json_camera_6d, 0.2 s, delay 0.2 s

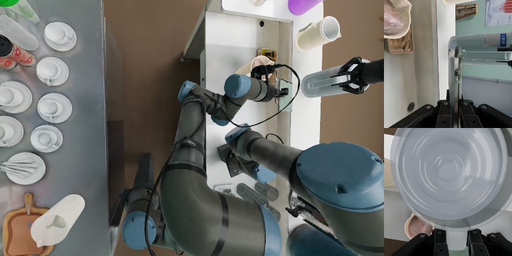R 592 -196 693, -21 -6 98, 18 98 10, 27. L 381 -142 725, 80 -4 60, 60 4 -80, 9. Camera 972, 23 5 -97
{"right": {"position": [0.592, -0.196, 0.693], "rotation": [0.962, -0.197, 0.191, 0.181, 0.979, 0.097], "gripper": 0.027}, "left": {"position": [0.381, -0.142, 0.725], "rotation": [-0.006, -0.998, -0.055, 0.603, 0.040, -0.797], "gripper": 0.009}}

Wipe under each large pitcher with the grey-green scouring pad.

{"right": {"position": [0.658, -0.185, 0.680], "rotation": [0.962, -0.197, 0.187, 0.181, 0.979, 0.098], "gripper": 0.000}, "left": {"position": [0.436, -0.182, 0.761], "rotation": [-0.008, -0.998, -0.055, 0.603, 0.039, -0.796], "gripper": 0.000}}
